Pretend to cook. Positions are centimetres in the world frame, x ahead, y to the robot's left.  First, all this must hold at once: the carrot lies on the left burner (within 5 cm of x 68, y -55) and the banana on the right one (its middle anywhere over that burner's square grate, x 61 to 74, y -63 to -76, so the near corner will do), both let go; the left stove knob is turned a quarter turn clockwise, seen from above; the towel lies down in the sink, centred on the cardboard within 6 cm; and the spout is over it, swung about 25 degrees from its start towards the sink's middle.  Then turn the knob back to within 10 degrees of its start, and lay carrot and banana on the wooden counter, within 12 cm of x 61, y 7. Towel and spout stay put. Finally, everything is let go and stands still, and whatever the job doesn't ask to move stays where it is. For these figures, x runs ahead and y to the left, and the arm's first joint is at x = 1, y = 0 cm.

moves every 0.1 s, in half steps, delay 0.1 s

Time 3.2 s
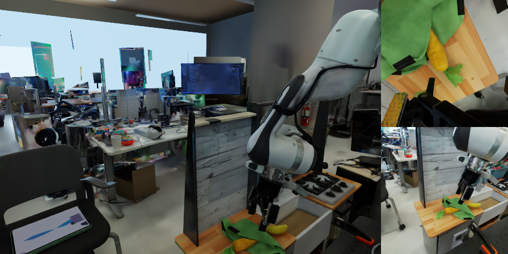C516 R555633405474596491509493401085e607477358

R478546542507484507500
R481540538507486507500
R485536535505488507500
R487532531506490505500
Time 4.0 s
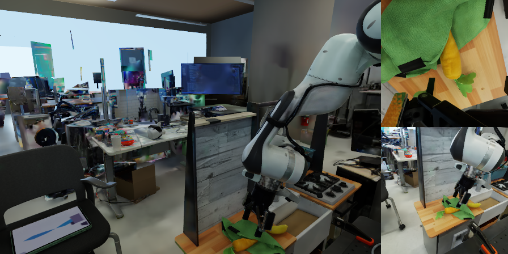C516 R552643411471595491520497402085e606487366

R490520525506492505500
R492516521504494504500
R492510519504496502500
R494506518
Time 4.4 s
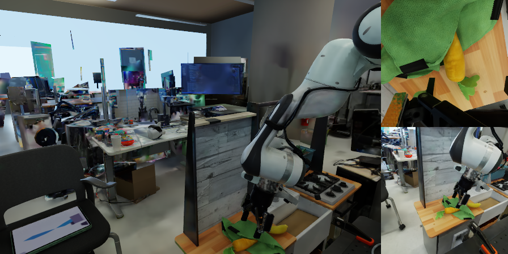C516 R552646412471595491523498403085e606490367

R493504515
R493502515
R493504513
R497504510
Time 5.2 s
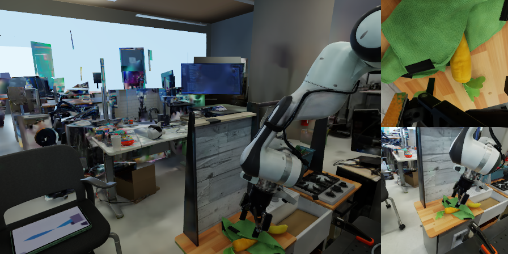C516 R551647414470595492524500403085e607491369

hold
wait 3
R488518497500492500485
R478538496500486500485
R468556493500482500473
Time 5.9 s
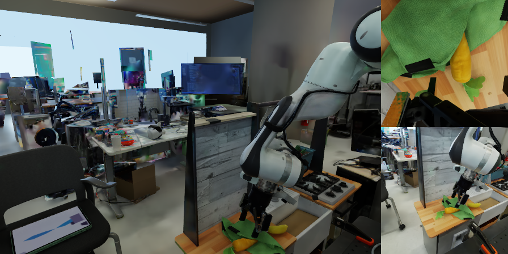C516 R551647414470595492526500403078e606492369

R466564493498484500483
R470560493498486500486
R474554496498490500494
R478544498
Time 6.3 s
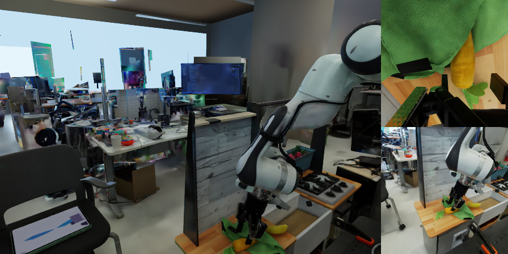C516 R547655413471595490533500406056e604499371

R482536500
R484528501
R486524501
R488522499
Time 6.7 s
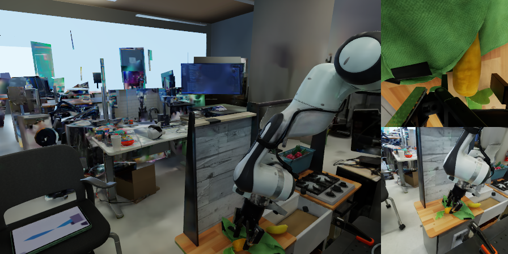C516 R545660413471595489535500406056e603503373

R488522499
R490524497
R490518499
R492514499
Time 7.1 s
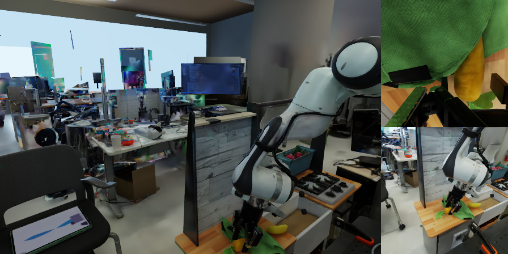C516 R544662413471595488535499406056e602506373

R494508499
R494506499
R496504500
R496504500
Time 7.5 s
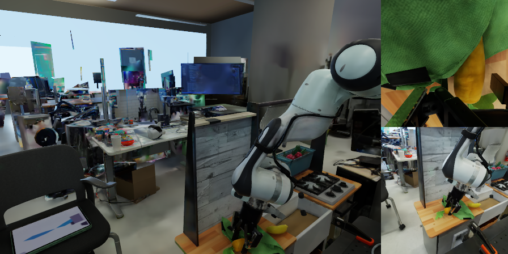C516 R544663412471595488535499406056e602507373

R496504500
R498504500502500498460
R500504502502500498460
R504502502500502498460
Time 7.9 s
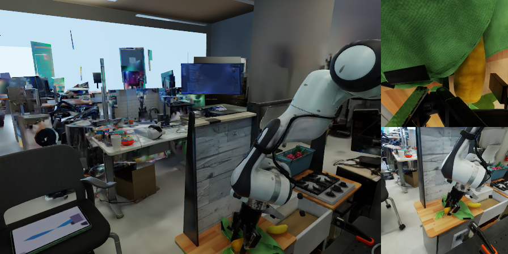C516 R543663412471595489536500407049e601507373

R506502503500502498460
R506500503500502500466
R504500500500502500474
R502498500498502500474
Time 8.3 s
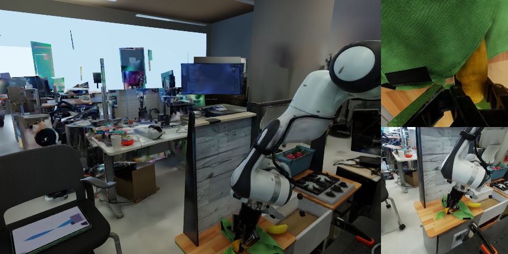C516 R543664413471595489536500407026e601507373

R500498498498502500474
hold
hold
hold
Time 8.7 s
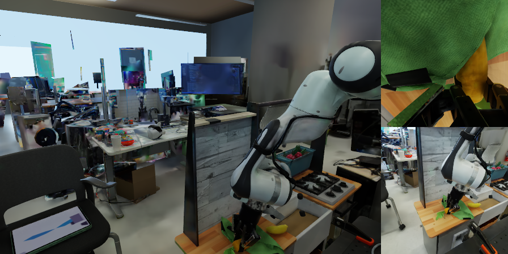C516 R543664413471595489535500406026e601507373

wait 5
R504472500
R508446503
R520420506
R532400505
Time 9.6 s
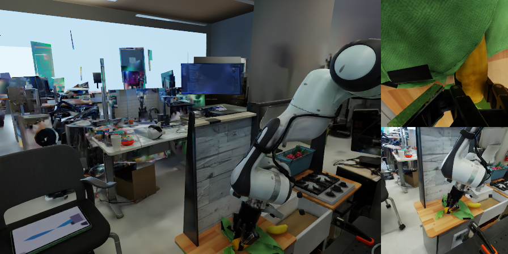C516 R543662414471595489535500406026e601505372

R550396502500504500490
R564396502500508500490
R578408501500520500490
R586418500498530502490
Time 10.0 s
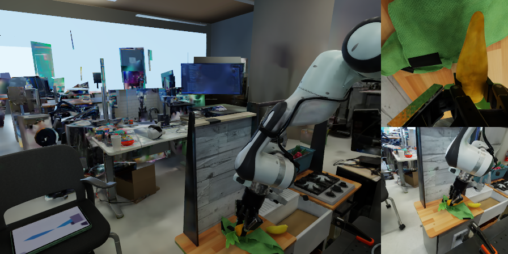C516 R547649417470595491532501405026e605495370

R590430502498536502490
R592438504502538502490
R594444508504538502490
R594450508504538502490
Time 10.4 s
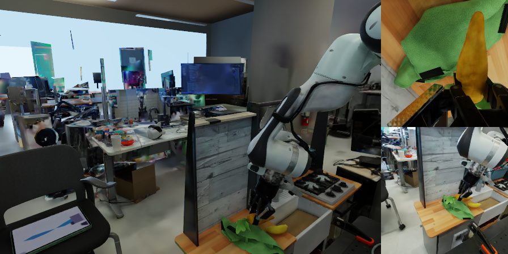C516 R558641420469595495518500402026e612487369

R595452510504538502490
R595452512504538502490
R595454512504540502490
R593454512506538503490
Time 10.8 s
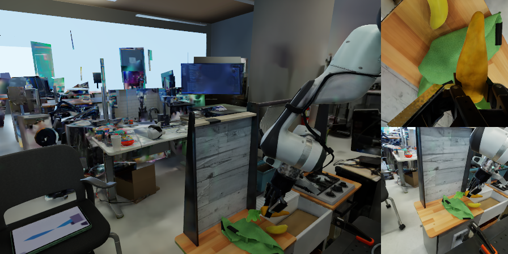C516 R572635424467594503494501400026e622481368

R593456512506538503490
R595460512506538501490
R597462515506538501490
R599464515506538501490
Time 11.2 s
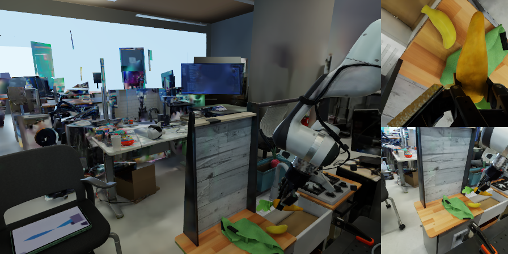C516 R584631428466594510475501403026e630478367

R599468515506536501490
R599470517506534499490
R601474517504532498490
R599476517504532498490
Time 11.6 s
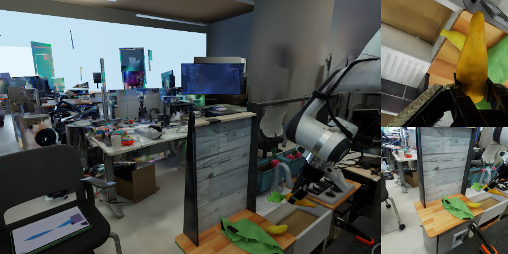C516 R599627433468593519453501412026e639476366

R597478517504532498490
R597482517504534498490
R597486519504534498490
R597488521506534499490
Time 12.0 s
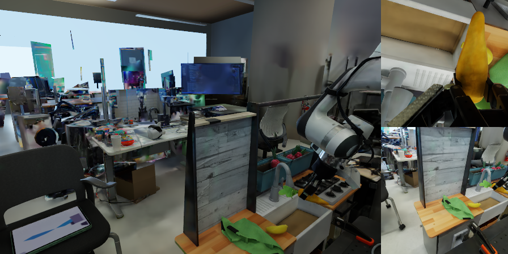C516 R611626437470592524439501421026e645475366

R594492530506534499490
R591500540504536498490e555522509
R586508552504536498490
R579514559502536498490
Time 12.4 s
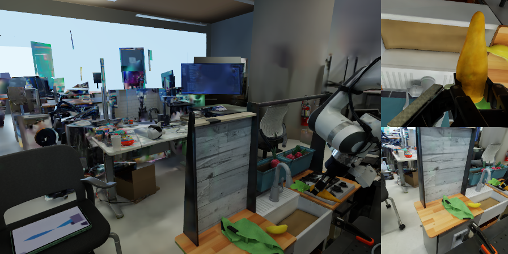C516 R627624442475592532424502435026e654476365

R573516565502538500490e512534527
R570518570502540498490
R566518576502544498490
R561520580502546498490
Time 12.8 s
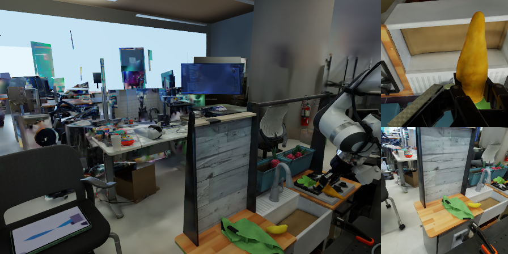C516 R638625451480591537413501451026e656480368

R557522583502548498490
R553524585502548498490
R551526587502546498490
R546528588502544498490
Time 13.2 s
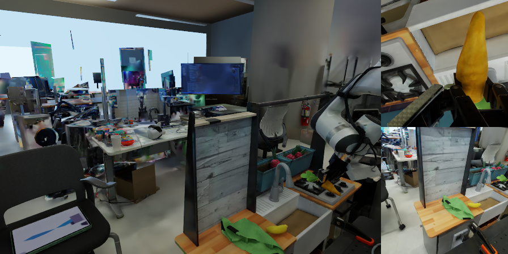C516 R646626463488590541404500473026e650484372

R544528592502542498490
R544530594502540498490
R542532596502538498490
R544534596502538498490
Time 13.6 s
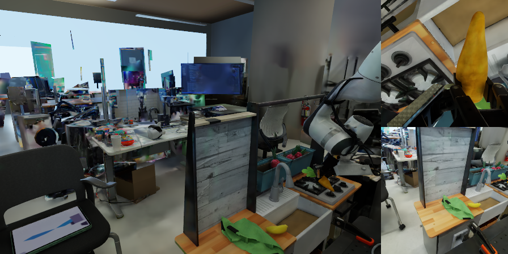C516 R651628475497590543400499495026e639491377

R546536596502538498490
R548536597502538498490
R548538597502538498490
R548538599502538496490
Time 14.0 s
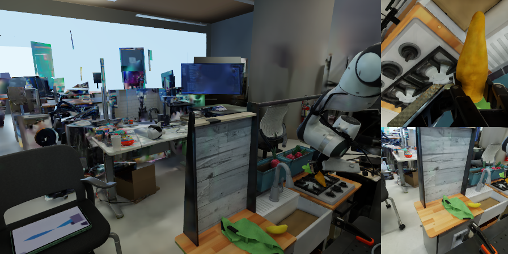C516 R656630489504590544401496515026e628501381

R550544597502538496490
R550550597502538496490
R546562588502536496490
R545572582502532496490
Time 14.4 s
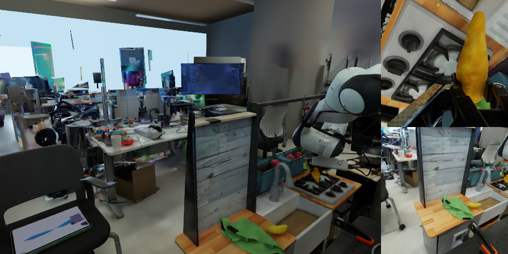C516 R660632500510590543406495533026e622514383

R540582568500522496490
R537582555501512494490
R533568541500504496490
R533562531
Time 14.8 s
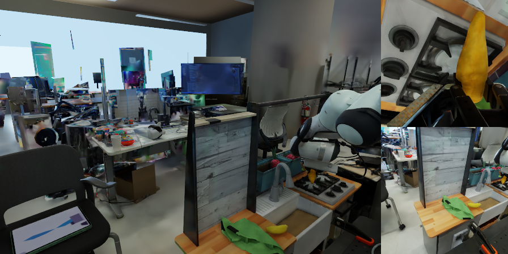C516 R663641510517590541411496546026e623532385

R534552523
R534546519
R533540515
R531536513
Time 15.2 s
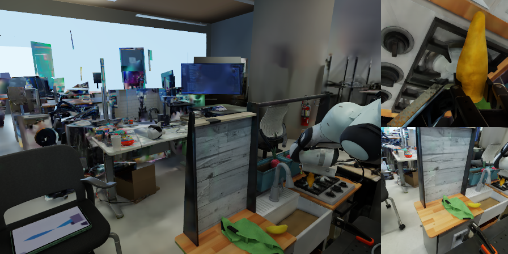C516 R663647513517589541411496545026e627541385

R529534511
R531532509e548538498
R532532507e548536498
R532530505
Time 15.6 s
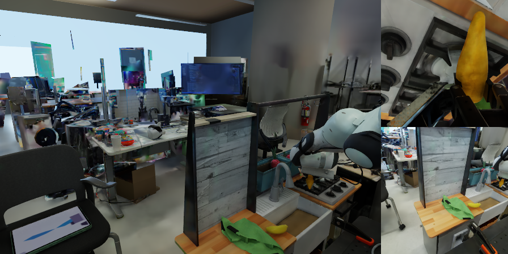C516 R664650514518589541411497545026e630546385

R530522505
R528516504
R524514502
R522512502
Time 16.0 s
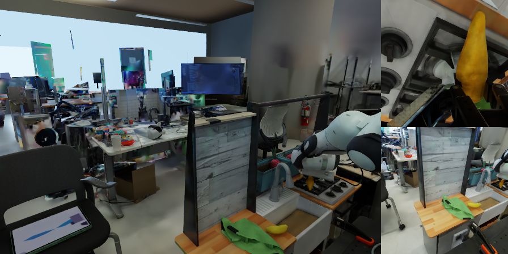C516 R665652515518589541411497545026e632548385

R524512500
R524512498
R524512498502502500520
R516508499502502500520
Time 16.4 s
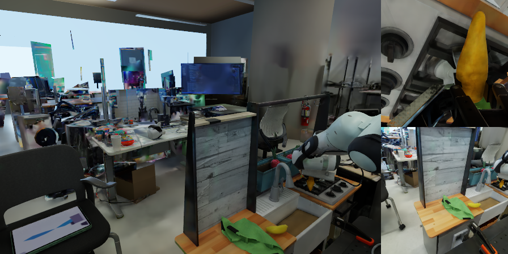C516 R666653515518589541411497546026e634549385

R506504503502500500520
R498500504502500498513
R494498503
R496498502
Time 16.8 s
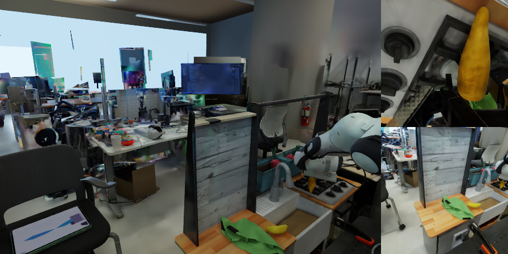C516 R668654515518589541411496546046e635550385

hold
hold
hold
R502500496
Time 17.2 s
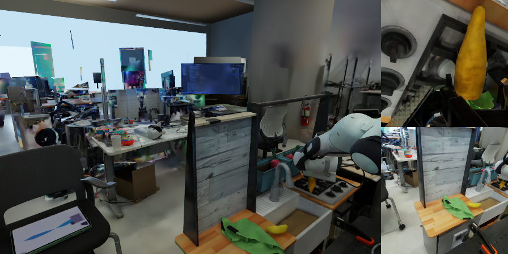C516 R667654515518589542411496546046e635551385

R504500496
R504500496
R504498496
R504498496
R504498496
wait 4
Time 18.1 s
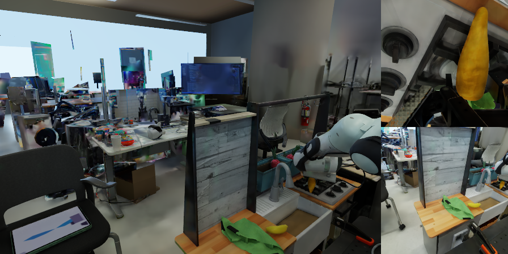C516 R668654515519589542411497546046e635550385

hold
R497472494
R493446489
R486424477
R475412462
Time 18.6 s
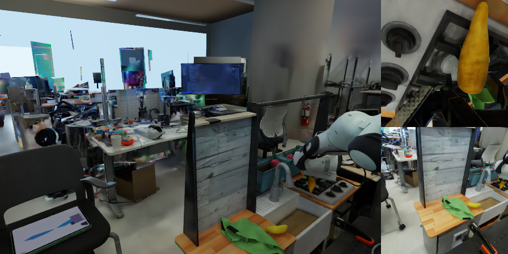C516 R668652515520588543412498547046e634549385

R467426447494484503500
R458444432490472501500
R455466422488460499500
R453480416486452497500e505374492
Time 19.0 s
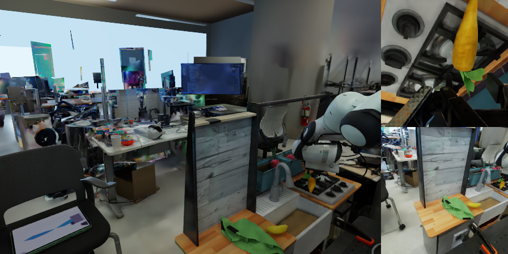C516 R666640512519588543408500540046e626532386

R451490413486446497500e519384492
R449492413488444495500
R451490415488442495500
R453486420489440493500
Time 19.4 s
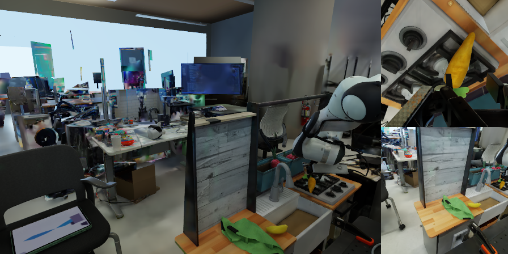C516 R660640500512590542402506517046e627518385

R453484422489440493500
R455482424491440493500
R456482426491440493500
R456482428493440491500
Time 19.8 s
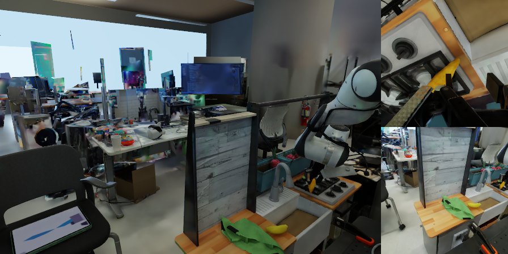C516 R654641489505592539401510489046e631508384

R458480430493442491500
R460482432493442491500
R459482436493442491500
R461480440495442492500
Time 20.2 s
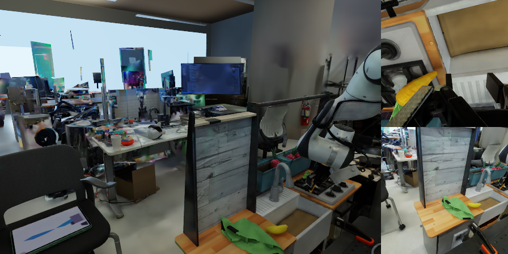C516 R648641479500594535407513465046e636501382

R463480446495442492500
R464480449495442492500
R464480453495442492500
R464482455495442492500
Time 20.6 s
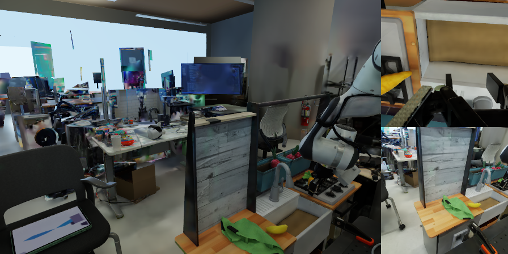C516 R642641469495595529424516437046e638495379

R464482457495442493500
R462484458493442493500
R454484452493444493500
R445482445492446495500
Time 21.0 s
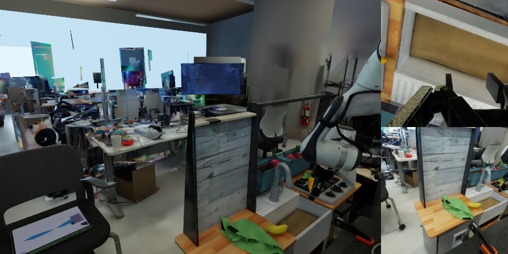C516 R637641462494597525442517420046e639492378

R435482444493446493500
R427482443491444493500
R424482453491442491500e480470480
R425482461491442491500e478474482
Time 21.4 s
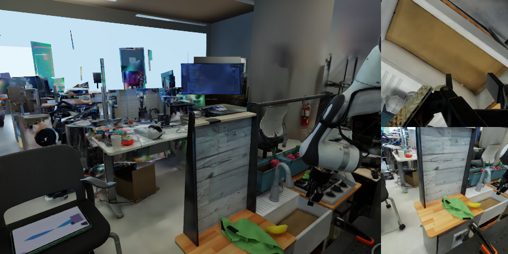C516 R627642451492598518468515406046e636488376

R432484470493442491500
R436486474493444491500
R438492478493444491500
R438496478491444489500
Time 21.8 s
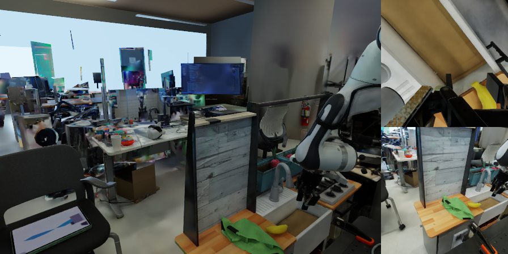C516 R615642445492599511496511401046e632486374

R439500481491442489506
R443502485493444489506
R462500499497458492500
R467502505497462492510
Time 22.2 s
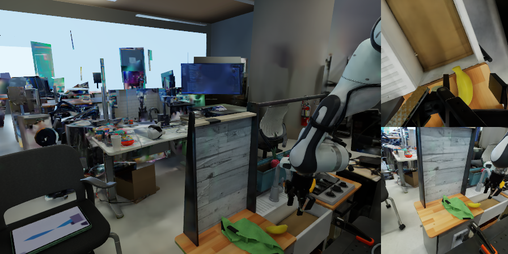C516 R605643438494600505523506403052e627486373

R473504510497466492510
R473506512497466494508
R475508516496472496500
R478510518496474496500
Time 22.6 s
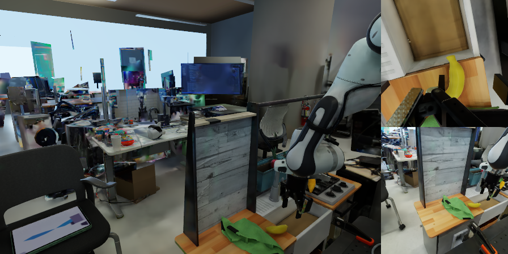C516 R601644435497600503536504407062e624486372

R480512520498478496500
R482512522498480496500
R482512522498480496500
R482512522498480496500
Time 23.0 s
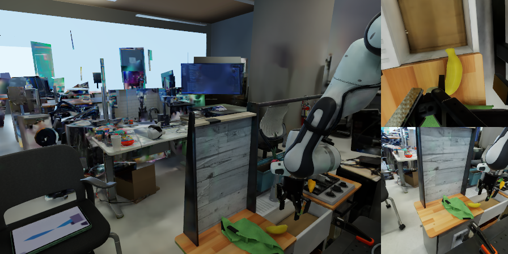C516 R598645434498600501546501411062e622487372

R482512522498482496500
R488510525500486498500
R492506527500490498500
R495504530500492498500
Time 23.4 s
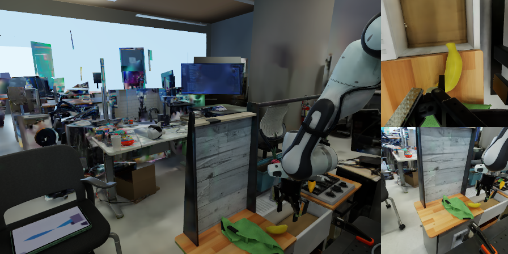C516 R596646433500600500551500414062e620488372

R497502530500494498500
R497502530500494500500
R496502528
R496504526
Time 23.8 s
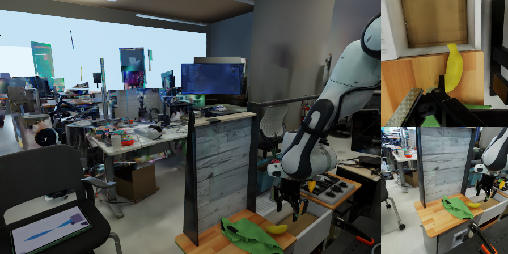C516 R596646434500600499552500415062e620488372

R496504518
R499504510
hold
hold
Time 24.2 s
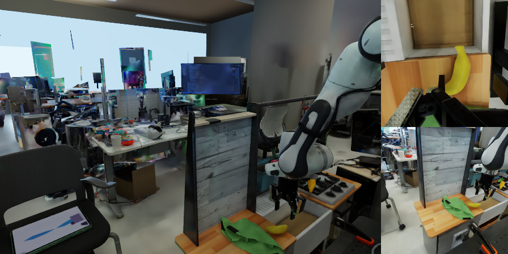C516 R595647436500600500554500416062e620490373

hold
R500496498
R498496496
R496496496
